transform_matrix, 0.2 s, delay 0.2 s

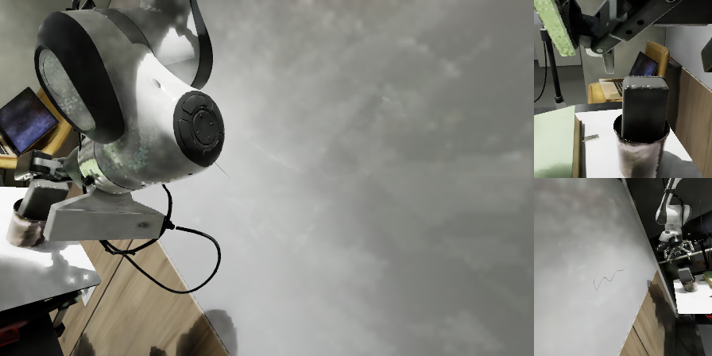R 332 -13 215, 4 71 -70, 100 -7 -1, 83. Camera 146 -447 510, 84 49 -25, 54 -65 53
matrix: 0.059 0.997 0.044 0.332 0.699 -0.072 0.711 -0.013 0.712 -0.011 -0.702 0.215; gripper: 0.083

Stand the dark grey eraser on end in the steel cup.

matrix: 0.081 0.997 0.018 0.325 0.686 -0.068 0.725 -0.014 0.724 -0.046 -0.689 0.227; gripper: 0.082
